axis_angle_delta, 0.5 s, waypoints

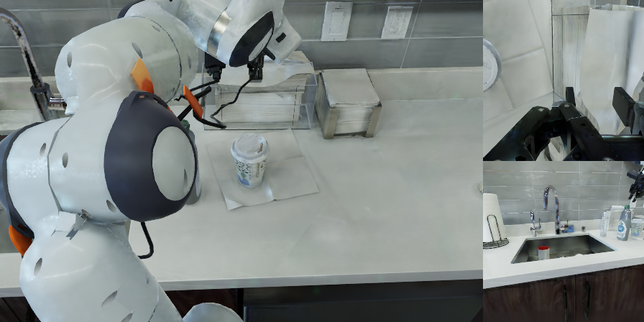R 615 -322 269, 46 -15 -87, 83 -28 49, 45. Camera -201 -6 862, 66 -23 -72, -33 -94 0

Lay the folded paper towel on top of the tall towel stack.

position: 0.1 -0.3 0.6; rotation: -0.57 -0.73 0.36 0.9; gripper: 4.5
